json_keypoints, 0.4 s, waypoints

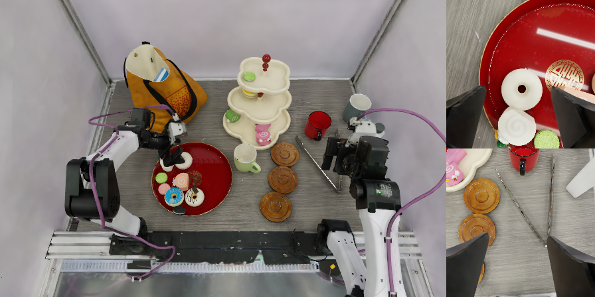R 213 -320 233, 82 -7 -57, -8 -100 0, 71. L 315 185 99, 23 -75 -62, -96 -28 -2, 81. Camera -176 13 961, 50 2 -87, 1 -100 -2
{"right": {"points": [114.7, -311.5, 302.2, 216.4, -274.5, 233.1, 208.7, -365.6, 233.5]}, "left": {"points": [286.8, 275.4, 173.0, 266.4, 171.1, 97.9, 363.0, 199.7, 99.5]}}

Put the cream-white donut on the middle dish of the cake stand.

{"right": {"points": [114.7, -311.5, 302.2, 216.4, -274.1, 233.0, 208.7, -365.9, 233.4]}, "left": {"points": [284.8, 276.7, 166.5, 264.1, 171.4, 92.8, 360.5, 201.8, 91.7]}}
